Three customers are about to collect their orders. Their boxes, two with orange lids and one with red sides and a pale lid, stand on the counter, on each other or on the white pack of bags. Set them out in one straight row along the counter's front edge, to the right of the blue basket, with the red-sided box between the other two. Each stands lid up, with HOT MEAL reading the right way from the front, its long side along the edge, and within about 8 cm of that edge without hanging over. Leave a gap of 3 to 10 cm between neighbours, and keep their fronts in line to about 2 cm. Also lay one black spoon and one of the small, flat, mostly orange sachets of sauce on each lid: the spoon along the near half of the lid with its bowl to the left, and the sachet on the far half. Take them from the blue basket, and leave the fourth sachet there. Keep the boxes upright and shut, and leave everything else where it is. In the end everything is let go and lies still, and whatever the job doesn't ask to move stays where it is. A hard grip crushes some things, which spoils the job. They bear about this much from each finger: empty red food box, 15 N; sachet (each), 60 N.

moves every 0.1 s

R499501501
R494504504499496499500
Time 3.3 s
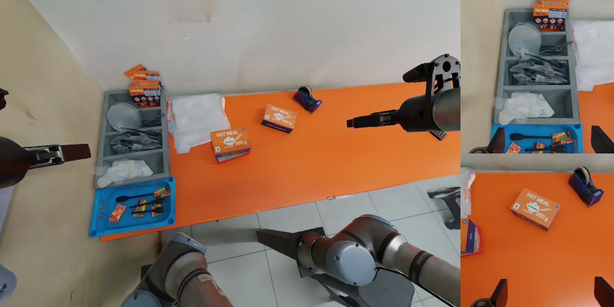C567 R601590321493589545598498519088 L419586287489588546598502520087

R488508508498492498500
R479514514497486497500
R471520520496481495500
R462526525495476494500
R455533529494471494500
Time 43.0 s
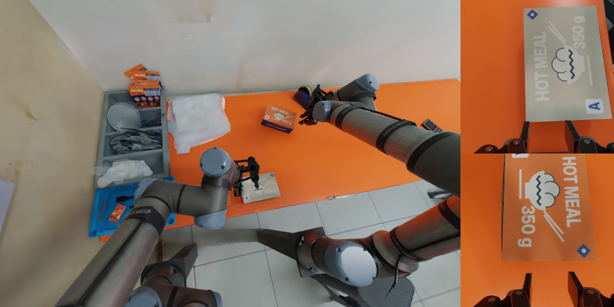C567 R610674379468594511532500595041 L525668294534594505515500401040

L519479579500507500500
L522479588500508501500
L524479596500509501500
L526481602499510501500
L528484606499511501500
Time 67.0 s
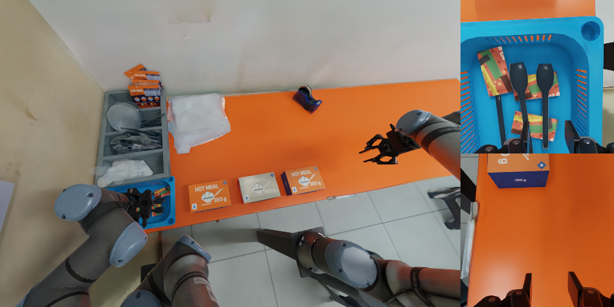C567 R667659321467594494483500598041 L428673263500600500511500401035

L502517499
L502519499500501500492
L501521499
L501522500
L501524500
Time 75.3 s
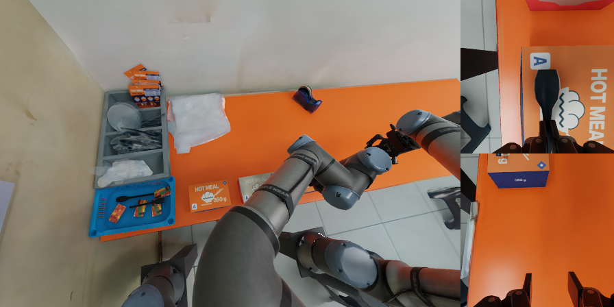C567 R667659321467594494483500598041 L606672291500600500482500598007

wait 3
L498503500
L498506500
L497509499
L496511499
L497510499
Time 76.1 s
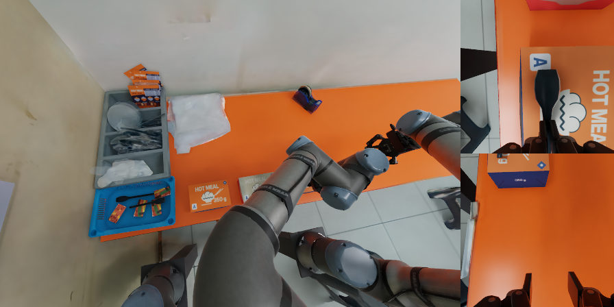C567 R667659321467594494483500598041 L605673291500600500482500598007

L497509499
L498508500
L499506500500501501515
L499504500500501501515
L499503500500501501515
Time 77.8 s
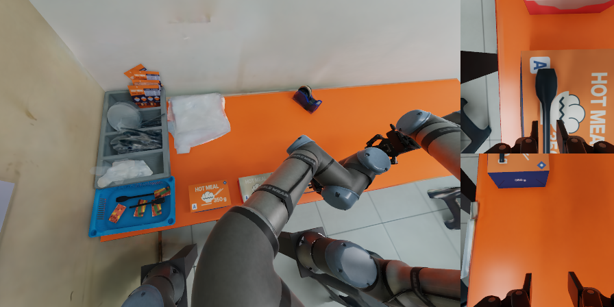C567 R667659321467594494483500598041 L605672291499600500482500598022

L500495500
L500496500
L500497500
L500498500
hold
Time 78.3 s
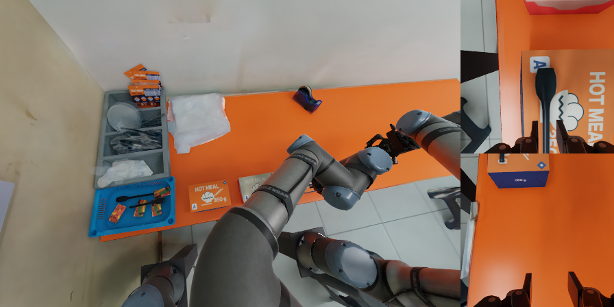C567 R667659321467594494483500598041 L605671291500600500482500598022

hold
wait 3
L496500503500498500500
L484498513500493500500
L465494528500486500500
L441490544500476500500
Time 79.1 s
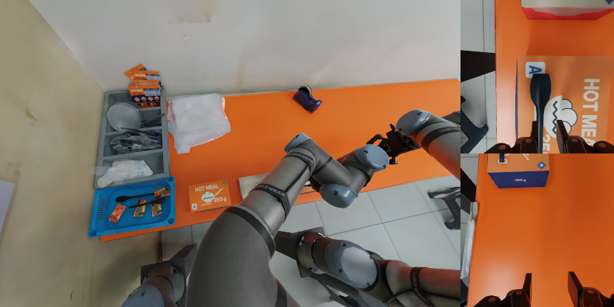C567 R667659321467594494483500598041 L601670294500600500477500597022

L414485559500466500500
L387482570500455500500
L405485556500463500500
L385484557500456500500
L365484555500449500500
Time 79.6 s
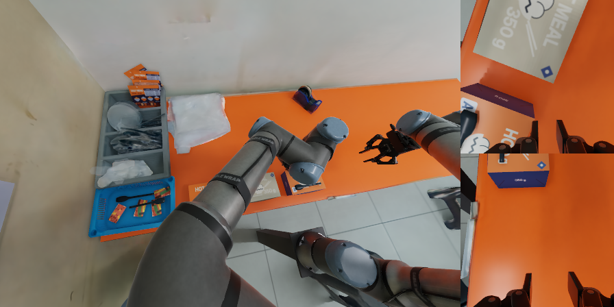C567 R667659321467594494483500598041 L573665311500600500442500581022

L388487542500457500500
L365487540500448500500
L399491526500461500500
L373490522500451500500
L350490513500441500500
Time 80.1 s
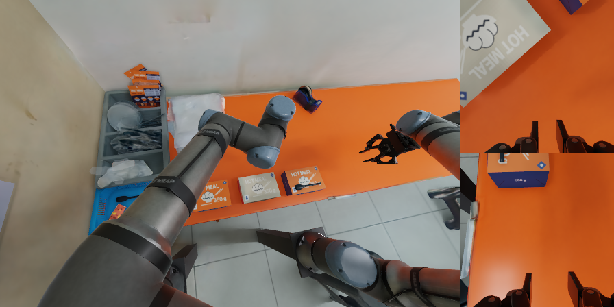C567 R667659321467594494483500598041 L536662322500600500410500544022

L375492508500451500500
L356494497500442500500
L394496494500457500500
L376498481500447500500
L363501467500437500500
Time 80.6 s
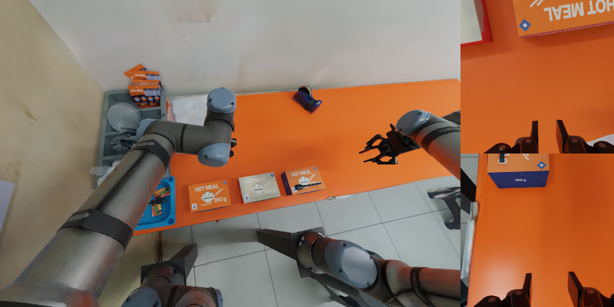C567 R667659321467594494483500598041 L497660322500600499400500491022

L388502469500448500500
L380505455500440500500
L380508442500435500500
L406507451500448500500
L405511440500442500500
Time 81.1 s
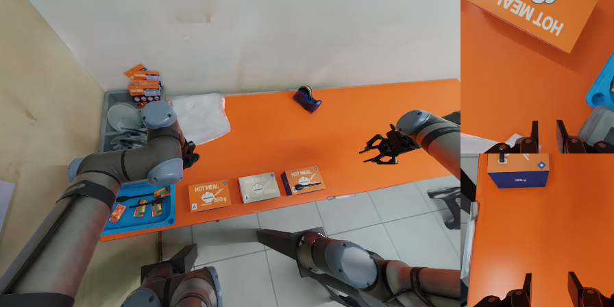C567 R667659321467594494483500598041 L461661309500600499424500435022

L411514432500440500500
L414518422500435501500
L421521417500433501500
L433523418500436501500
L446523425500442501500
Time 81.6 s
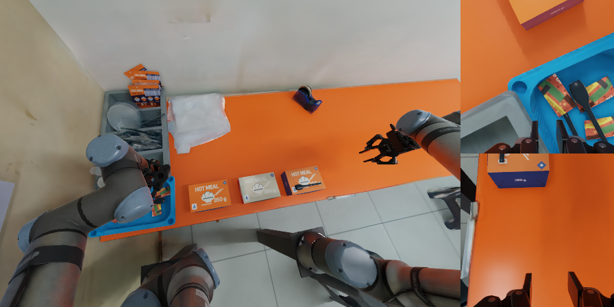C567 R667659321467594494483500598041 L437666287500600500480500402022

L459522435500450500500
L471519448500459500500
L481514462500470500500
L489510476500481500500
L494506486500489500500
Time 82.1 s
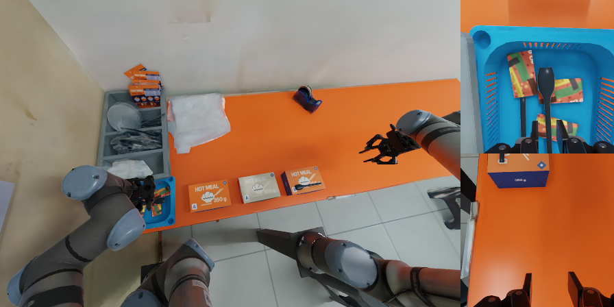C567 R667659321467594494483500598041 L428671272500600500519500402022

L497503493500495500500
L498501497
hold
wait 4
L500506500
L500512501
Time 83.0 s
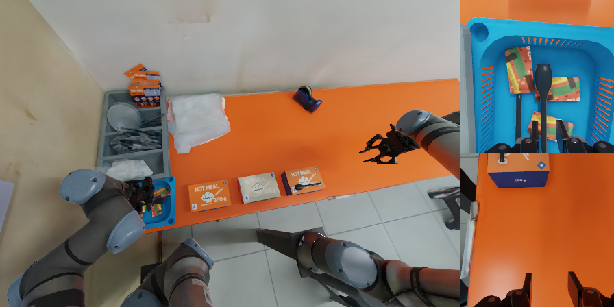C567 R667659321467594494483500598041 L427672271500600500522500403022

L500518501
L500518501
L500520501
L500521501
L500522500
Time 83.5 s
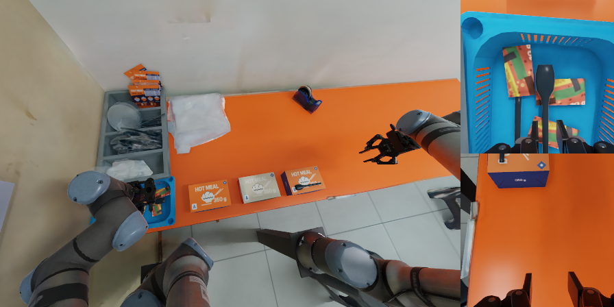C567 R667659321467594494483500598041 L427677271500600500522500403022

L501524500
L501524500
L501525500
L501522500
L500518500
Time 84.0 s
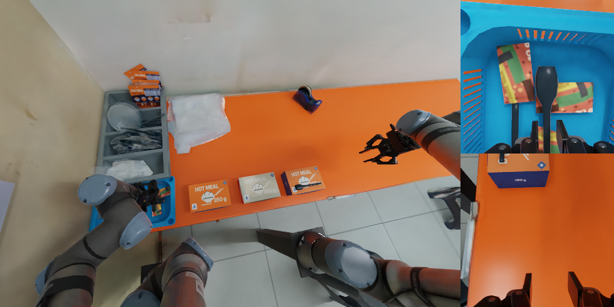C567 R667659321467594494483500598041 L427684271500600500522500403022

L500515500
L500511500
L500508500
L500505500
L500504500
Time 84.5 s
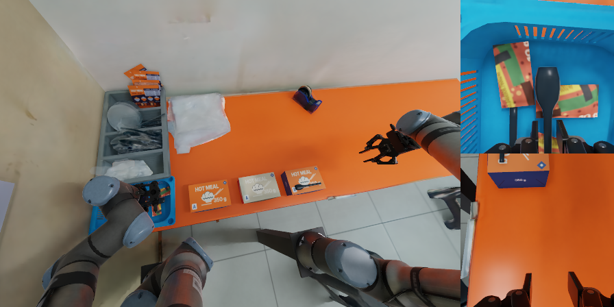C567 R667659321467594494483500598041 L427687271500600500522500403022

L500502500
hold
L500501500500500500478
L500500500500500500478
L500500500500500500478
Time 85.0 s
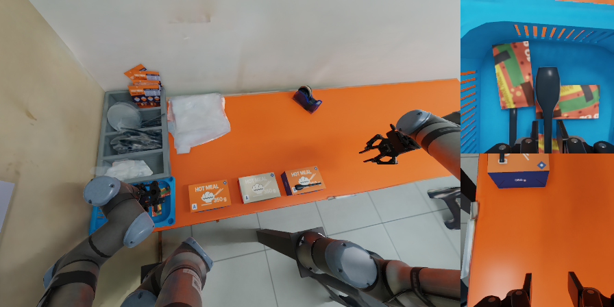C567 R667659321467594494483500598041 L427688271500600500522500403017

hold
L500498500500500500488
L500496500500500500493
L501490500500500500493
L500484501500500500493
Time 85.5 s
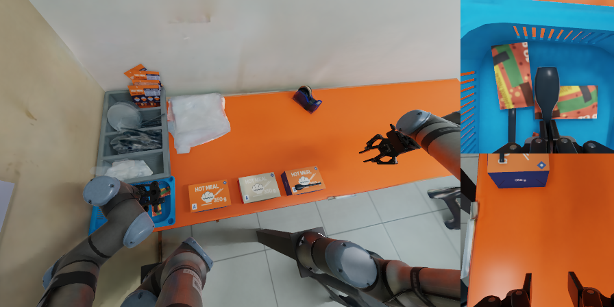C567 R667659321467594494483500598041 L428687271500600499522499403007

L500479501
L499476501
L500475501
L499474501
L500476501
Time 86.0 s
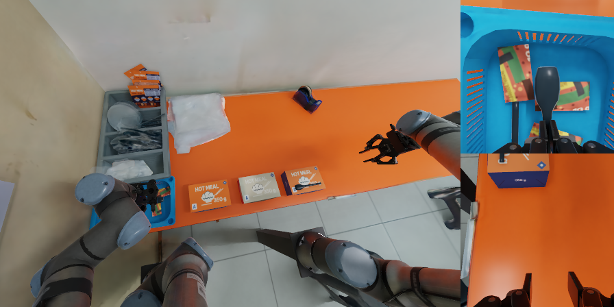C567 R667659321467594494483500598041 L428681271500600499522499403007

L500476501
L500475501
L500475501
L499474501
L499474501
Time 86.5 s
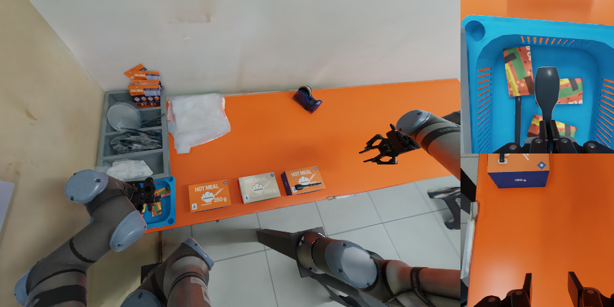C567 R667659321467594494483500598041 L428674271500600499522499403007

L499473501
L500475500
L500481500
L500487500
L500492501
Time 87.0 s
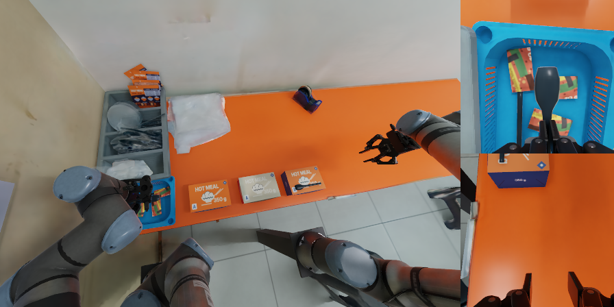C567 R667659321467594494483500598041 L428668271500600499522499403007

L499496501
L499498501
hold
hold
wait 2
L501501501500501500493
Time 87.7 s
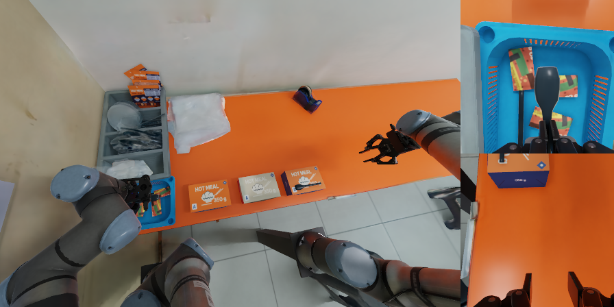C567 R667659321467594494483500598041 L427667271500600500522500403007

L504500504500505500493
L510500508500512500493
L516499514500520500493
L523497521500528500493
L531496527500537500493
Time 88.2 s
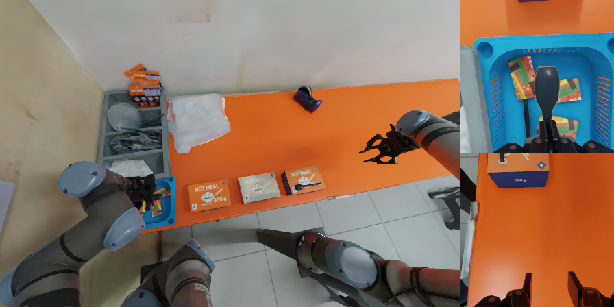C567 R667659321467594494483500598041 L431667274500600500508500400007

L539496532500544500493
L548496536500552500493
L557496538500558500493
L566496540500564500493
L575497540500569500493
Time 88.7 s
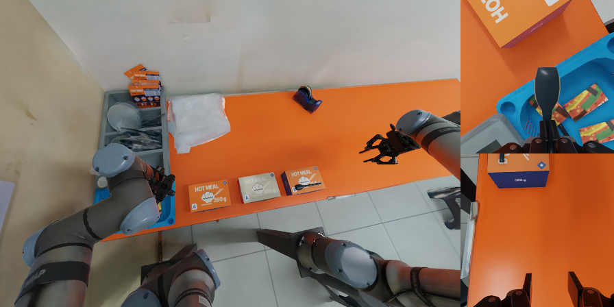C567 R667659321467594494483500598041 L445665285500600500455500410007

L585498538500573500493
L593499535500576500493
L601501530500578500493
L608502524500580500493
L614504517500581500493
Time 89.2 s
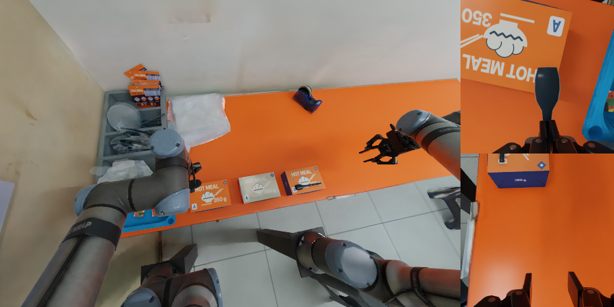C567 R667659321467594494483500598041 L473665295500600500405500469007

L618505509500580500493
L620506501500579500493
L620507493500578500493
L618508485500575500493
L614509478500572500493
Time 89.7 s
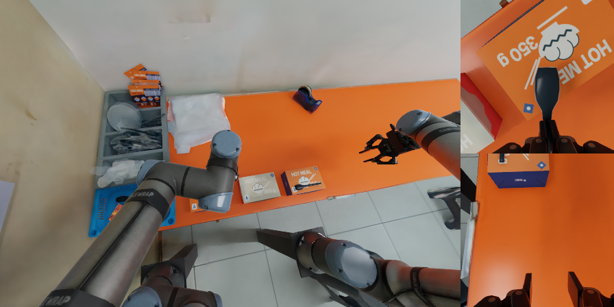C567 R667659321467594494483500598041 L508667296500600500412500548007

L608510472500567500493
L600510468500562500493
L590510466500556500493
L579509466500550500493
L566508468500542500493
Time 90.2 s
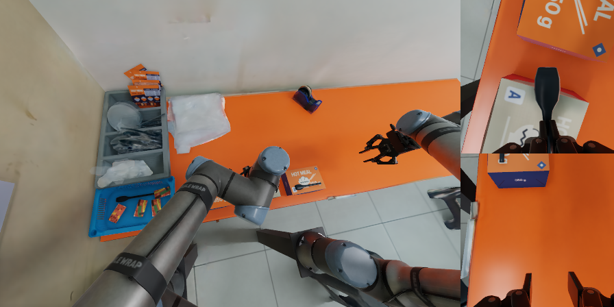C567 R667659321467594494483500598041 L537670287500600500457500590007

L553507472500533500493
L538505479500524500493
L524503486500515500493
L514501492500509500493
L507501496500505500493
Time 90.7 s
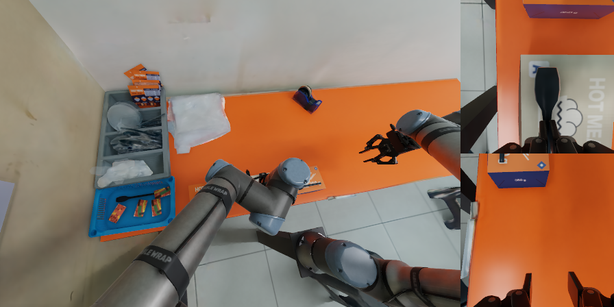C567 R667659321467594494483500598041 L548672281500600500480500598007

L503500498
hold
hold
hold
hold
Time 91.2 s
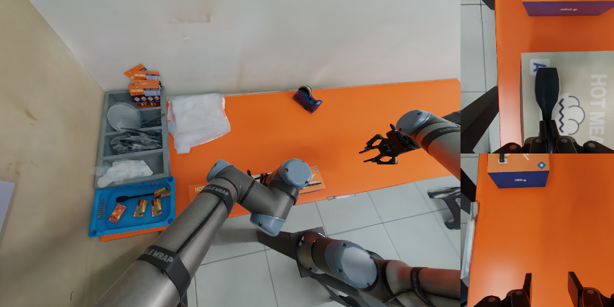C567 R667659321467594494483500598041 L548672281500600501482499598007

L499503500
L498507500
L497510499
L496512499
L496510499
L497509499
L498508500
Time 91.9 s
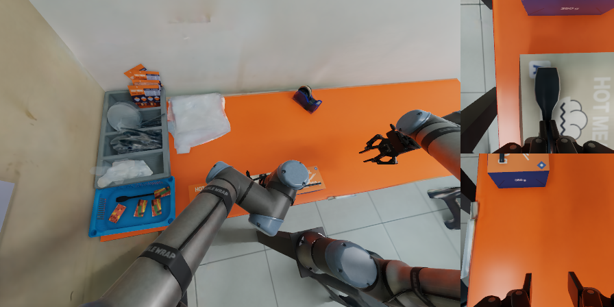C567 R667659321467594494483500598041 L548674281500600501482499598007

L499506500499500500515
L499505500499500500516
L499503500499500500516
L499502500500500500516
L499501500500500500511
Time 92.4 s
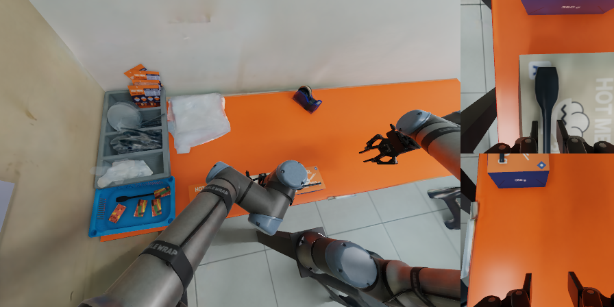C567 R667659321467594494483500598041 L548675281500600500483500598022

hold
L499499500
L499497499
L499491499
L499485499
L500481500
L500483501
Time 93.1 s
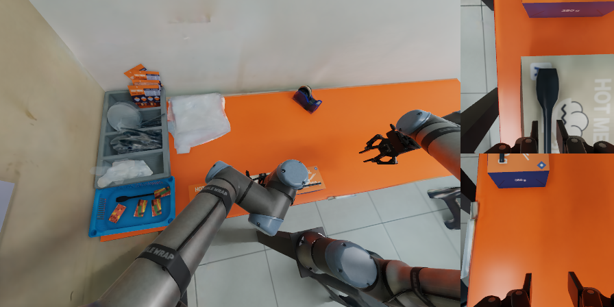C567 R667659321467594494483500598041 L547673281500600500483500598022

L500487501
L500492501
L500495501
L501496501
L501497501
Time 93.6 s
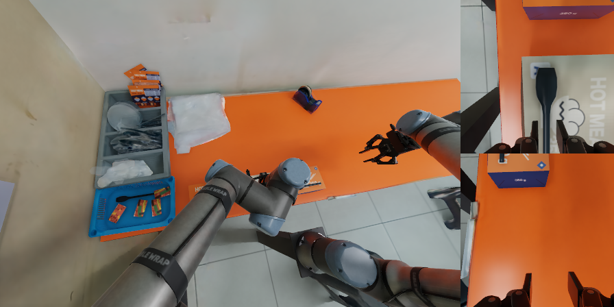C567 R667659321467594494483500598041 L547671281500600500483500598022

hold
hold
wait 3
L497501502500498500500
L489500507500493500500
L477499516500485500500
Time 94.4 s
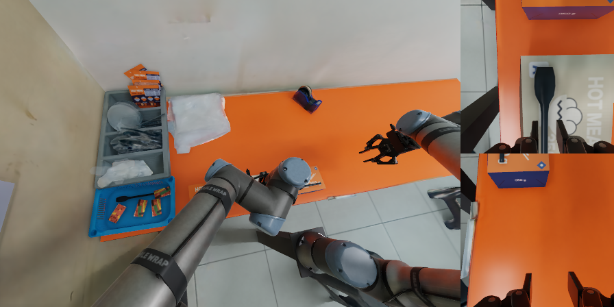C567 R667659321467594494483500598041 L547670282500600500481500598022

L460497526500476499500
L443496535500466499500
L425494543500456498500
L409493547500446497500
L393493548500438497500
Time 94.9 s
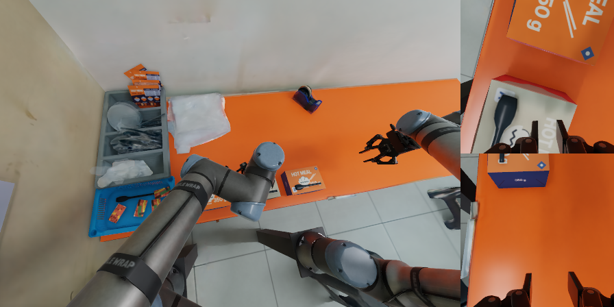C567 R667659321467594494483500598041 L529669292501600501446500584022

L379493545501431497500
L404495532501445497500
L396495527501441497500
L388495520501436497500
L373494514501427496500
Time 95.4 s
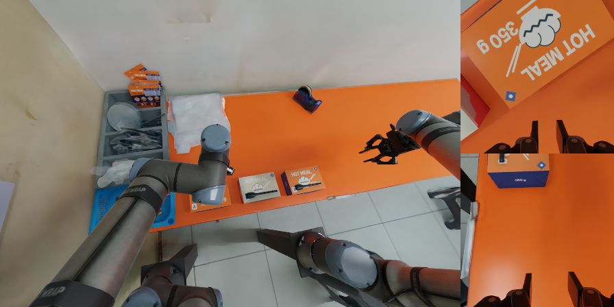C567 R667659321467594494483500598041 L497667303503600503406502535022

L397496508500441497500
L390496501501436496500
L387497492501433496500
L377498483501425495500
L372498474502419495500
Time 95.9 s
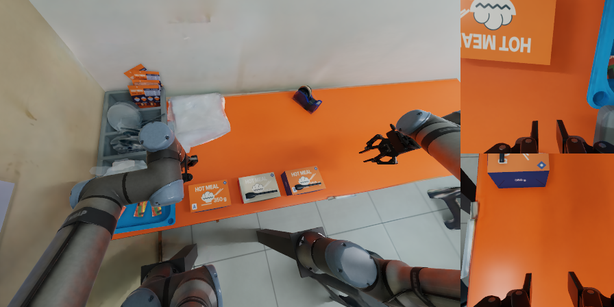C567 R667659321467594494483500598041 L462665303503600507406506465022

L402499476501437496500
L406500469502437496500
L411501464502438496500
L411501458502435496500
L413502453502434495500
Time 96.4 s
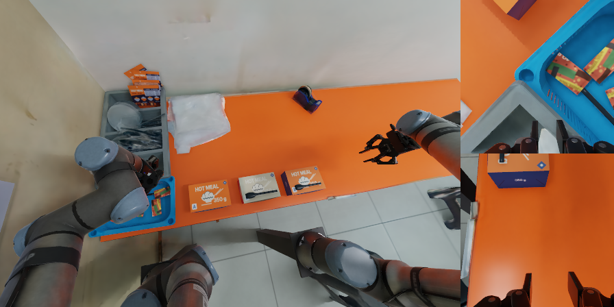C567 R667659321467594494483500598041 L432665294501599511450510414022

L421502451503437496500
L431503453503442496500
L443503457503450497500
L456503464502460497500
L469502474502471498500
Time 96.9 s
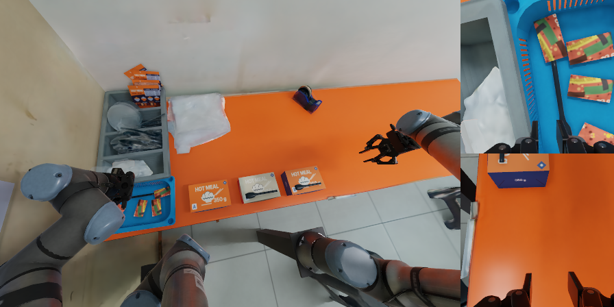C567 R667659321467594494483500598041 L412665281498599513505513401022

L481502483501482498500
L490501490501490499500
L495501495500495499500
L499501497
L500501498
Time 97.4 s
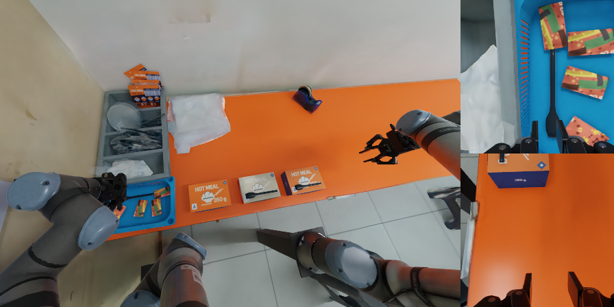C567 R667659321467594494483500598041 L408665278497599514517514402022

hold
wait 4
L501507500501500500500
L501512500502500501500
L500518501503500501500
L500522500504500501500
